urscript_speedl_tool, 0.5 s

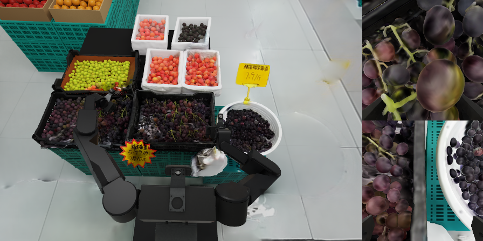R 237 1045 543, 1 83 56, 100 1 -2, 99. L -446 1089 734, 8 94 33, 86 10 -49, 67. Camera 1181, 2 86 51, 100 -2 0

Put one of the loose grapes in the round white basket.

speedl(in_tool([0.000, 0.000, 0.000, 0.00, 0.00, 0.00]), a=5) # right
rq_move(3) # right
speedl(in_tool([0.031, -0.009, -0.098, 0.01, -0.02, -0.01]), a=5) # left
rq_move(80) # left
